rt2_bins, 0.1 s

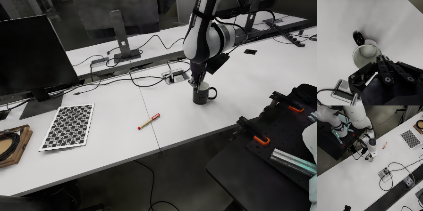R 489 1 97, 1 0 -100, -23 97 0, 6. Camera 47 467 577, 66 -36 -66, -57 -81 -12

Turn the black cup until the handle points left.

0 128 128 128 128 128 128 255
